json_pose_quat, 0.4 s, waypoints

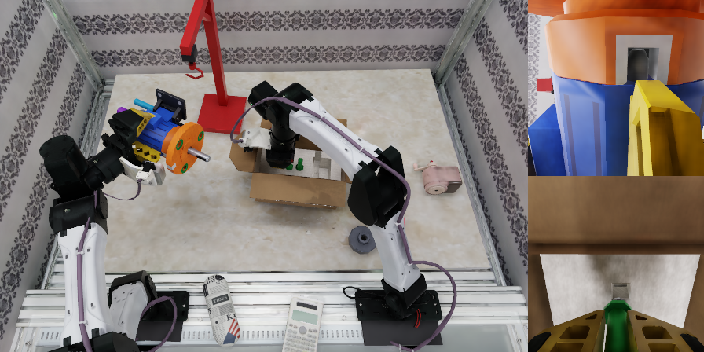R 341 -21 137, 7 7 -100, 99 -13 6, 12. L 289 252 329, 79 -59 -15, -13 7 -99, 86. Camera -169 3 956, 49 2 -87, 0 -100 -2
{"right": {"position": [0.341, -0.021, 0.137], "rotation": [0.005, -0.749, -0.661, -0.049], "gripper": 0.012}, "left": {"position": [0.289, 0.252, 0.329], "rotation": [0.286, -0.348, 0.673, -0.587], "gripper": 0.086}}

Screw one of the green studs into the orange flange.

{"right": {"position": [0.343, -0.021, 0.142], "rotation": [0.003, -0.749, -0.659, -0.068], "gripper": 0.000}, "left": {"rotation": [0.286, -0.345, 0.674, -0.588], "gripper": 0.046}}
